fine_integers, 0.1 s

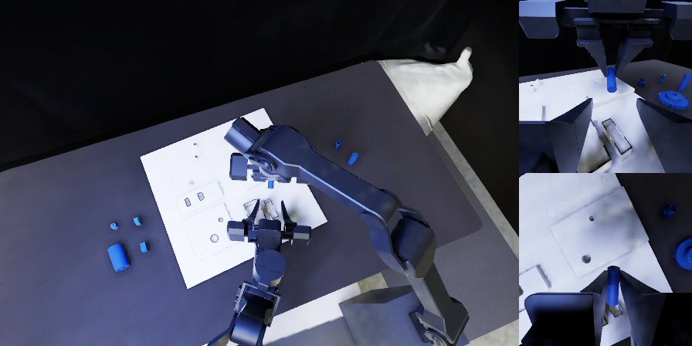R 441 -32 90, 25 -10 -96, -39 -92 0, 12. L 368 -2 77, 90 -41 -17, -41 -91 0, 52. Camera 172 98 799, 36 -13 -92, -35 -94 0
44051,-3210,8990,29996,-6163,4172,1187,36835,-230,7688,21667,-4636,18205,5172

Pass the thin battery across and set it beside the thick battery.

44034,-3217,8987,29993,-6160,4161,652,37687,-658,7872,21738,-4549,18187,4703
